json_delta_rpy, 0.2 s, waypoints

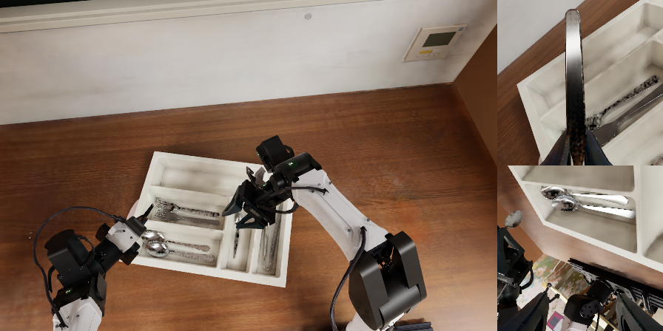R 296 9 173, -19 75 -63, -47 -63 -62, 46. L 321 230 154, 75 -52 -41, -66 -67 -34, 10. Camera 59 -16 917, 45 -3 -89, -10 -99 -2

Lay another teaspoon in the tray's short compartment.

{"right": {"position": {"x": 3.7, "y": 2.8, "z": 28.5}, "rotation": {"roll": 9.2, "pitch": 3.5, "yaw": 1.3}, "grip": 0.50}, "left": {"position": {"x": -4.9, "y": -48.0, "z": 23.8}, "rotation": {"roll": 0.0, "pitch": -10.9, "yaw": -10.1}, "grip": 0.00}}
